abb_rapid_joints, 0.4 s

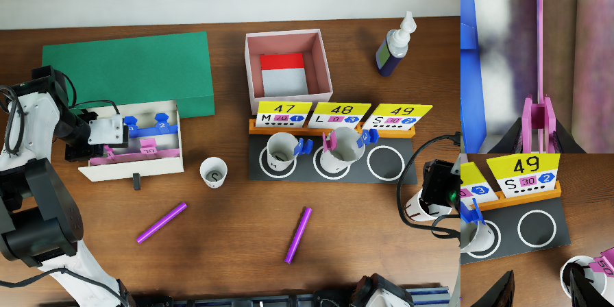R joints -33 54 60 -60 -12 -14, 227 -357 239, 61 -15 -78, -24 -97 -1, 37. L joints 15 114 88 -68 14 102, 353 305 79, -1 -25 -97, -100 -8 4, 17. Camera 26 38 897, 35 -2 -93, -4 -100 1
T_ROB_R: MoveAbsJ [-33.0,53.9,60.1,-59.7,-11.8,-14.4], vmax, fine, tool0;
T_ROB_R: g_MoveTo 37.5;
T_ROB_L: MoveAbsJ [14.6,114.2,87.6,-67.9,13.8,102.4], vmax, fine, tool0;
T_ROB_L: g_MoveTo 17.0;

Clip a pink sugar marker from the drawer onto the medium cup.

T_ROB_R: g_MoveTo 38.1;
T_ROB_L: MoveAbsJ [14.6,109.6,86.2,-67.9,13.8,102.5], vmax, fine, tool0;
T_ROB_L: g_MoveTo 10.8;
